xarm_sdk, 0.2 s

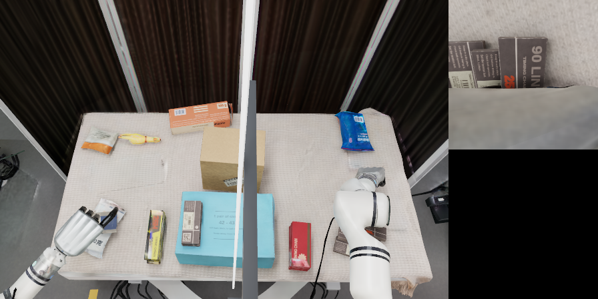R 470 -418 21, -25 8 -96, 92 -30 -27, 47, tips -19 87 125, -34 125 144, -31 76 88, -43 78 70, -59 76 60. L 300 362 207, 56 -34 -76, 43 -66 61, 87, tips 2 72 139, 15 145 149, 19 75 87, 34 77 76, 49 78 63. Camera -33 17 1200, 49 2 -87, 3 -100 -1
right.set_servo_cartesian([470.5, -417.5, 20.5, -164.5, -0.1, 71.9])
right.set_gripper_position(375)
right.move_thumb(-18.9, 86.5, 124.9)
right.move_index(-34.0, 125.0, 144.0)
right.move_middle(-30.8, 75.9, 88.5)
right.move_ring(-42.9, 78.0, 69.9)
right.move_little(-58.9, 75.9, 60.5)
left.set_servo_cartesian([299.9, 361.9, 206.5, 141.0, -13.2, 43.3])
left.set_gripper_position(710)
left.move_thumb(2.1, 72.2, 138.9)
left.move_index(14.9, 144.6, 149.3)
left.move_middle(19.3, 75.4, 86.9)
left.move_ring(33.9, 76.7, 75.5)
left.move_little(49.0, 78.5, 62.9)

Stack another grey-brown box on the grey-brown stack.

right.set_servo_cartesian([470.3, -416.4, 36.7, -164.3, -0.1, 71.9])
right.set_gripper_position(226)
right.move_thumb(-18.9, 86.4, 125.0)
right.move_middle(-30.7, 75.9, 88.4)
left.set_servo_cartesian([299.9, 361.8, 206.4, 141.0, -13.2, 43.3])
left.set_gripper_position(734)
left.move_thumb(2.1, 72.7, 138.5)
left.move_index(15.0, 143.8, 149.4)
left.move_middle(19.3, 75.4, 86.8)
